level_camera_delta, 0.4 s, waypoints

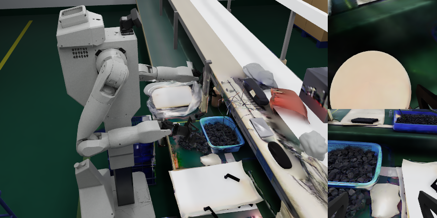R 204 1116 1371, 90 38 20, 23 -2 -97, 89. L 400 1218 2002, 76 60 -25, -31 1 -95, 89. Base. Head -5 64. Camera 1329, 0 56 83, 100 0 0

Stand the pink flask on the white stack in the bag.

R500500500 L501502504501499500441
